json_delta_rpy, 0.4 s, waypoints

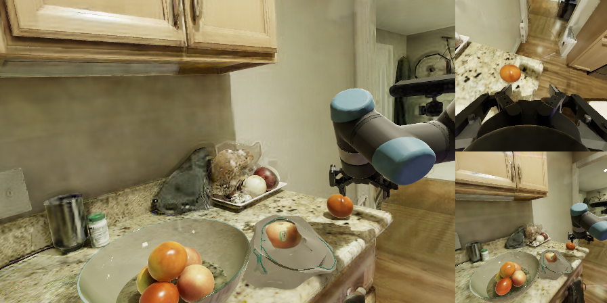R 399 -353 100, -1 -59 -81, -100 -1 2, 85. Camera 323 391 359, 52 -83 -18, -85 -51 -9

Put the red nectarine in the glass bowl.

{"arm": {"position": {"x": 76.0, "y": -9.0, "z": -5.9}, "rotation": {"roll": -5.6, "pitch": 0.2, "yaw": -11.0}}}
